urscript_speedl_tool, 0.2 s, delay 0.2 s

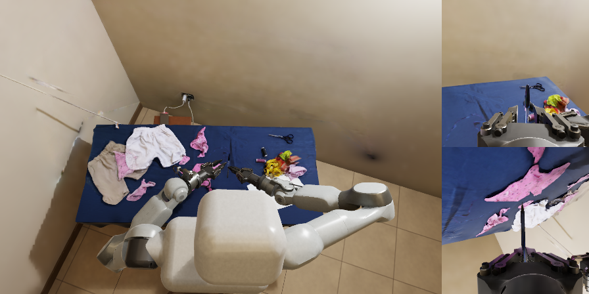R 64 1191 345, -78 35 51, -62 -46 -64, 6. L 30 1137 356, 68 43 59, 73 -38 -57, 28. Camera 1356, 2 93 36, 100 -2 0

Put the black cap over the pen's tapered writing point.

speedl(in_tool([-0.002, 0.002, 0.000, 0.00, 0.00, 0.00]), a=5) # right
rq_move(255) # right
speedl(in_tool([-0.001, 0.000, 0.057, 0.01, 0.00, 0.02]), a=5) # left
rq_move(175) # left
